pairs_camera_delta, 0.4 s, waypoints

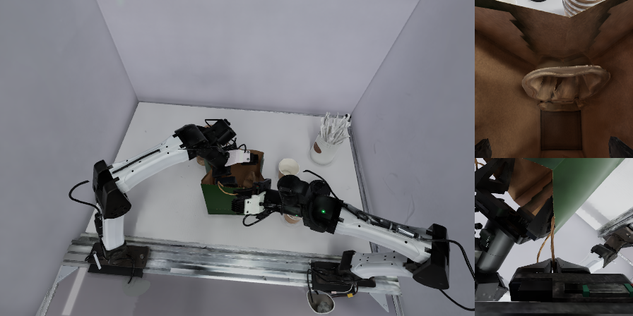R 1 101 734, -87 -12 48, -5 99 16, 3. L -6 50 861, 49 46 74, -4 86 -51, 92. Camera 986, 3 -54 -84

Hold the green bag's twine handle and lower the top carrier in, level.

R: position x=+0 y=+0 z=+0 rotation rx=-0.2 ry=+0.7 rz=+0.4 grip=-3 | L: position x=+2 y=-10 z=-15 rotation rx=-1.3 ry=-0.6 rz=-0.8 grip=-1
